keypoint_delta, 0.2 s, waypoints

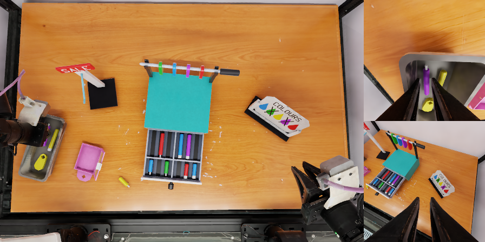R 258 473 -64, -25 72 65, 94 0 35, 18. L -429 731 21, -1 100 1, 98 1 -20, 20. Camera 755, 2 100 8, 100 -2 0

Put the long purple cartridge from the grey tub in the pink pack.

R500500500505500502497500498 L500510496497499494507500493
